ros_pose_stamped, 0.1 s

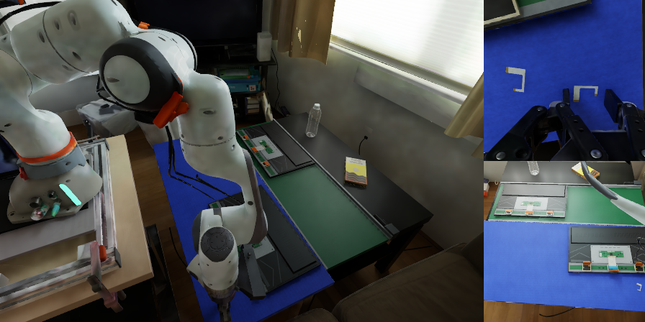R 302 -358 40, 0 0 -100, -21 -98 0, 46. Camera 236 -642 856, 30 69 -66, 92 -40 0
pose: {position: {x: 0.3024, y: -0.3579, z: 0.0404}, orientation: {x: -0.994, y: 0.107, z: 0.000, w: 0.001}}
gripper: {position: 0.0460}

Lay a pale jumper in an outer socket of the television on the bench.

pose: {position: {x: 0.3031, y: -0.3590, z: 0.0356}, orientation: {x: -0.994, y: 0.108, z: 0.000, w: -0.001}}
gripper: {position: 0.0458}
